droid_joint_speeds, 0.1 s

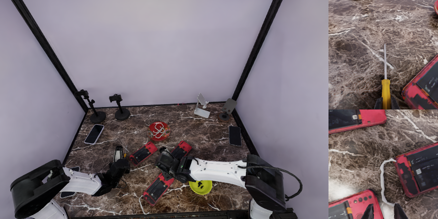R joints 67 105 68 -28 19 33, 234 -46 64, 46 22 -86, 44 -90 1, 25. L joints -48 101 28 30 -38 -30, 309 209 19, 83 -2 -56, -2 -100 1, 11. Camera -63 -41 826, 68 0 -73, -3 -100 -3

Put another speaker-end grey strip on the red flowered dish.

[0.00, 0.00, 0.00, 0.01, 0.00, 0.00, 0.74, 0.00, 0.01, -0.01, 0.00, 0.00, 0.00, 1.00]
